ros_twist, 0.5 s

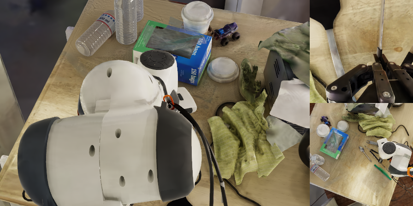R 354 -320 45, -1 2 -100, 86 50 0, 7. Camera -179 112 1134, 48 -39 -79, -63 -78 0

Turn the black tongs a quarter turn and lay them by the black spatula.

twist: {linear: {x: -0.004, y: 0.003, z: -0.028}, angular: {x: 0.00, y: 0.00, z: 0.00}}
gripper: {position: 0.000}
